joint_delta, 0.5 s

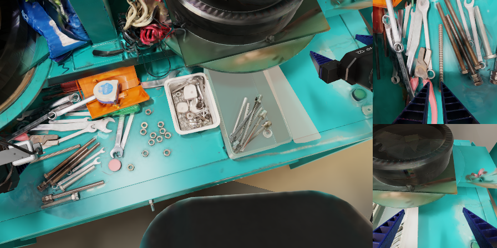R joints -18 -47 -27 -132 -60 90 -83, 441 -313 231, 79 22 -58, 28 -96 2, 103. L joints 21 65 26 -125 75 74 151, 295 389 60, 35 -20 -92, -92 -25 -29, 21. Camera 143 15 752, 28 -2 -96, -8 -100 0

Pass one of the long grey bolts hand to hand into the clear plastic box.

L527529486500506453493500
